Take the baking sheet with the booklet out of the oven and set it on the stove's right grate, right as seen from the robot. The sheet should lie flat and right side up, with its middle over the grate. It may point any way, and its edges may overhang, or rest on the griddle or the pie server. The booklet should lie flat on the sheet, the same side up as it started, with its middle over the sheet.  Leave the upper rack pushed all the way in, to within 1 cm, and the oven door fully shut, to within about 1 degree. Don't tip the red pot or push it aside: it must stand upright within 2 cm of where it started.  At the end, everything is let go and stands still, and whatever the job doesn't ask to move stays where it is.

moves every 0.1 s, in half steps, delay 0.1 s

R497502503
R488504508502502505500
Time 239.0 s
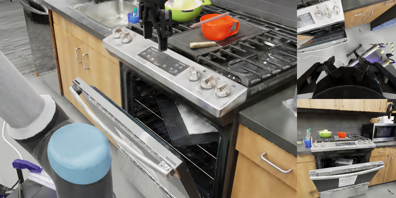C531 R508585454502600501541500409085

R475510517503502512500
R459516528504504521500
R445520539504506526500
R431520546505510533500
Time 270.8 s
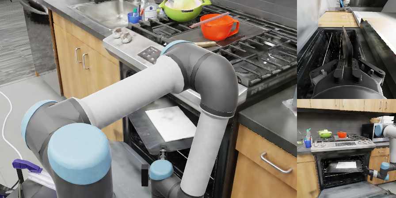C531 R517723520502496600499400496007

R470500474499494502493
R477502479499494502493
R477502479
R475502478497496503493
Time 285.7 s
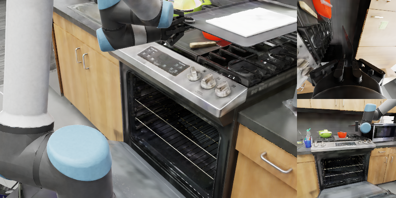C531 R539593523596488526488401499007

R499508502
R500506500
hold
hold
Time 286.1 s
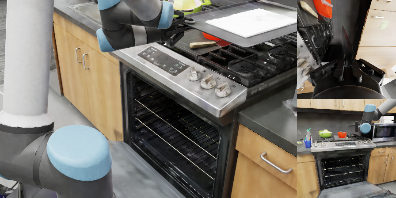C531 R539593523596489526488401499007

hold
R499512497
R497524497
R497534497
R497534497
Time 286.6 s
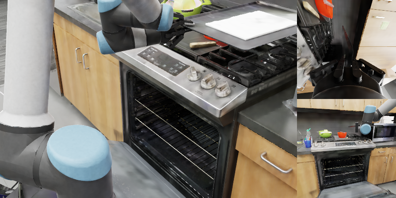C531 R539595523596489526488401499007

R498534495
R496532494
R495534496
R495534496
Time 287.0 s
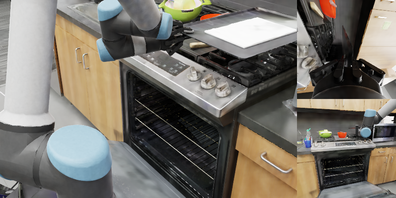C531 R539601522596489526488401499007

R497524497
R497522497
R497524497
R496534494
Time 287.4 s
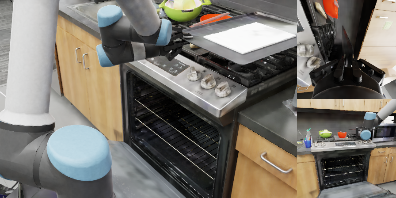C531 R538607522596489526488401499007

R496534494
R495534496
R495532496
R495534496
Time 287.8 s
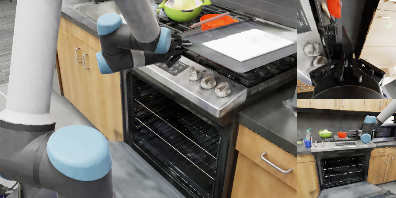C531 R538613521596489526488401499007

R496534494
R497522497
R497522497498500499493
R497524497
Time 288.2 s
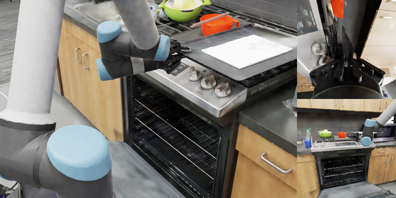C531 R537617520596489526488401499007

R495534496
R495532496
R495532496
R497530497
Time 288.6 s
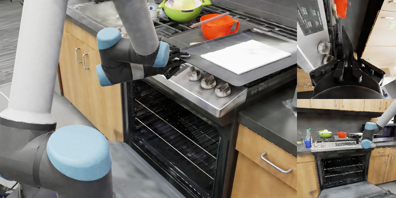C531 R537623520596488526488401500007

R497528497
R497524497
R497522497
R496514498
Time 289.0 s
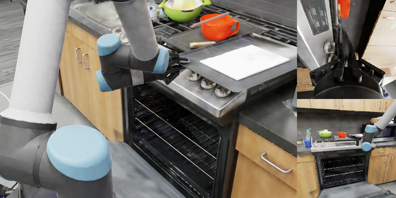C531 R537628519596488527488401500007

R498514499499500502493
R498512499
R498516499498500504493
R498514499
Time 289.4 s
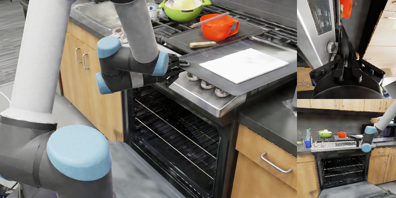C531 R536630519596489527489401501007

R500514500
R500512500
R500510500501500503493
R500508500
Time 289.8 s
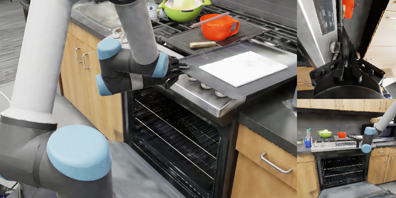C531 R536632519596490527490401501007

R500508500
R500508500498500504493
R500508500
R500508500500500504493
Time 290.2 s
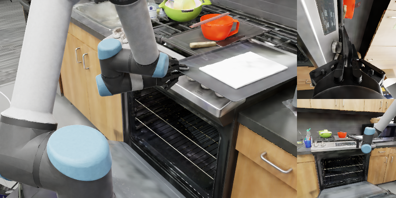C531 R536634519596492527492400501007

R500506500
R498506499500500504493
R498506499
R500506500500500504493
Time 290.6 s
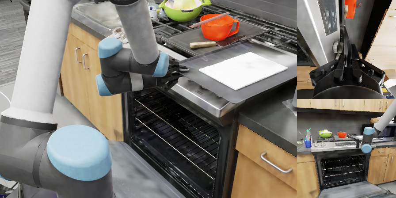C531 R536635519596494527493400501007

R500504500500500504493
R500506500
R500504500498500504493
R500504500500500504493
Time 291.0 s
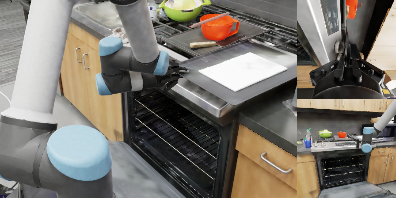C531 R536636519596497527497400501007

R500504500
hold
hold
hold
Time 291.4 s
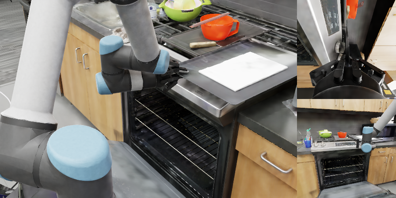C531 R536637519596498527498400500007

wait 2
R500502500499502502528
R500502500499502502528
R501502498499500502528
R499504497498500499518
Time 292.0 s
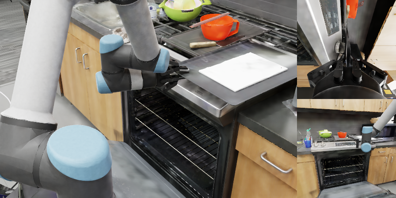C531 R536637519596499527499400501023

R500502500500500500505
hold
hold
hold
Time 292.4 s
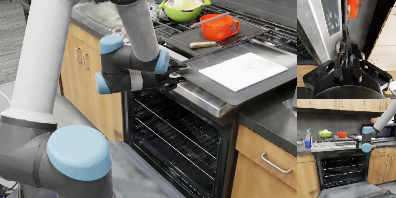C531 R536637519596499527499400501034

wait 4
R489498495
R477498492
R467498490
R467498492
R467498492
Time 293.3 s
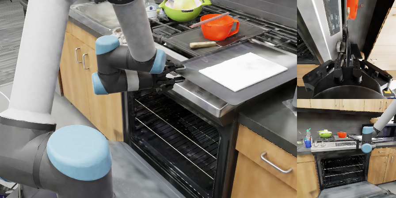C531 R532637518596499527499400501034

R471498491
R471496491
R469496491
R465496489
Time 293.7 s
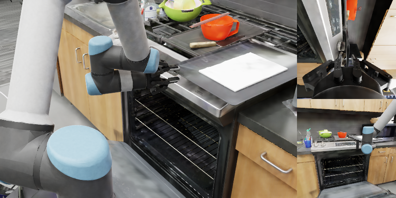C531 R528637516596499527499400501034

R465496489
R470496489
R472496490
R481498494
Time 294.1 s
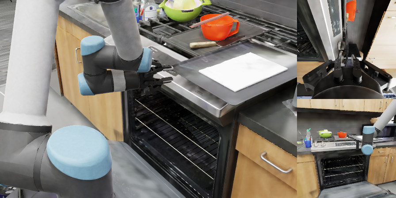C531 R522636515596499527499400501034

R464466486498500499506
R449436477498500499506
R456444480500500500506
R480476491
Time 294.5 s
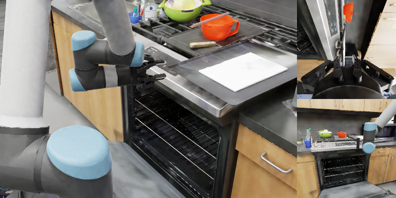C531 R516631513596499527499400501040

hold
hold
hold
R487510510499494502500
R453536536502480505500
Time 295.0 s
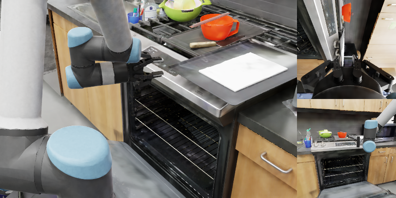C531 R514628512596499527499400501041

R401574570506460511500
R342616594508442521500
R291652595506430531500
R250682579504424541500
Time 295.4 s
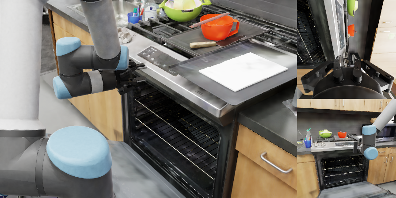C531 R494642524586506551508400498041

R330626542500450529500
R319636518497452531500
R297654495492448538500
R320634492492456533500
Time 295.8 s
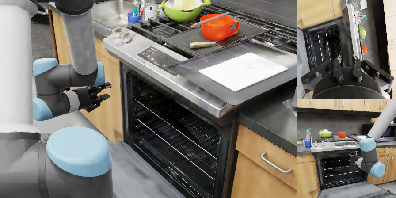C531 R458668532559521578529404505041

R338624469487462534500
R346622453485466533500
R323642436482462540500
R388592452487476525500
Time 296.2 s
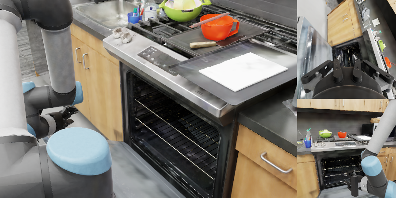C531 R425693526529539587547414522041

R452544476492490512500
R488514492
R501504498
hold
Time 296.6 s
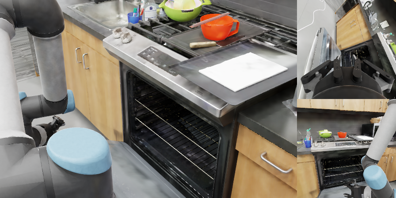C531 R415701522520544587552420529041

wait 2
R496512500499500497500
R488536503499504493500
R475570506500508485500
R462606501501512478500
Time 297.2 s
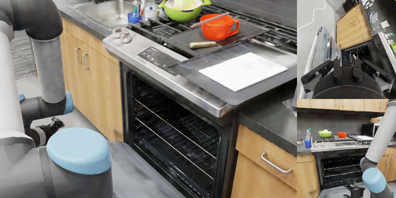C531 R414705522522544587550418529041

R455632489502514475500
R452648470502514470500
R455654449505514469500
R461652430506514468500
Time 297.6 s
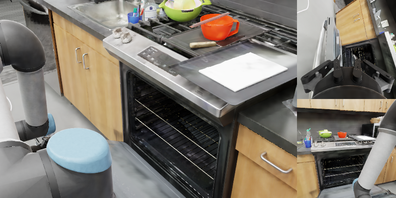C531 R406728520536538585538411523041

R470642419507514470500
R482620418506512472500
R491592426505508478500
R499556449504506486500
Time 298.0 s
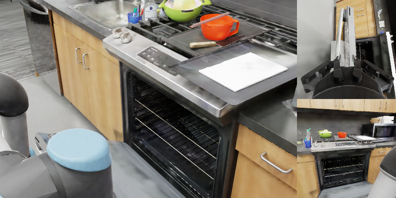C531 R401750508548528583525405517041

R500526476502502495500
R501508494
hold
hold
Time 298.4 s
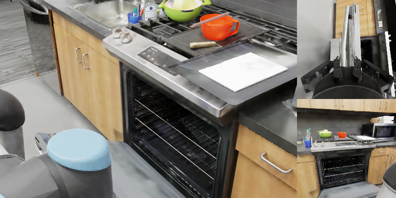C531 R400757502551523583519403515041

hold
R504512502
R506522505
R509530509
R510530511
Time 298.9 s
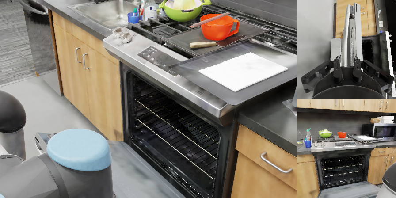C531 R401760502551523583519403515041

R509526509
R512518516
R514510522
R518508528
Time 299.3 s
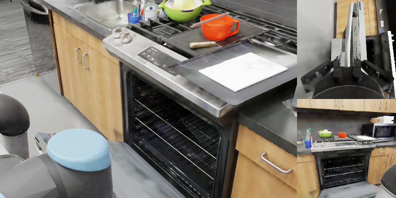C531 R403764504551523583519403515041

R517508525
R519510526
R520510524
R520510524
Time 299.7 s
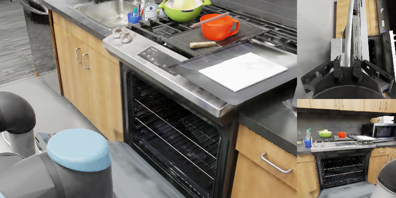C531 R405765509551523583519403515041

R514506517499500497495
R510506511499500497495
R506498505498500499493
R506492505
